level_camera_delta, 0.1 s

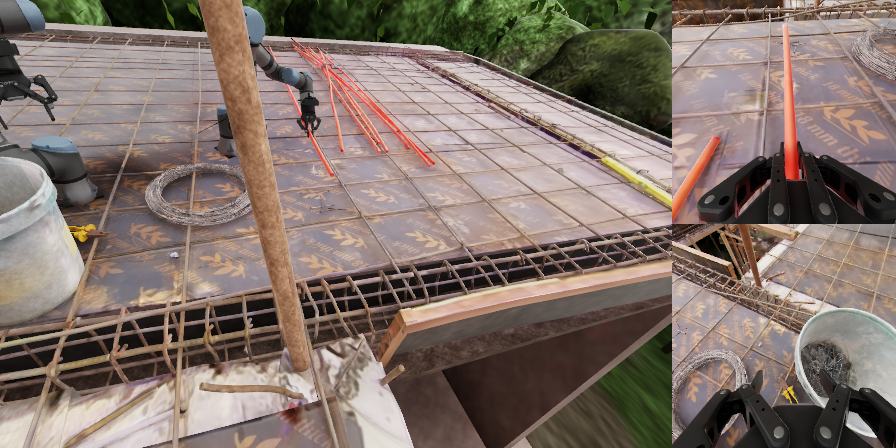R -703 371 756, 37 87 -32, -68 2 -73, 88. L -65 708 1636, 17 78 -60, -96 0 -27, 21. Camera 796, 6 62 78, 99 -10 0

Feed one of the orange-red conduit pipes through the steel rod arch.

L502500478500500500479
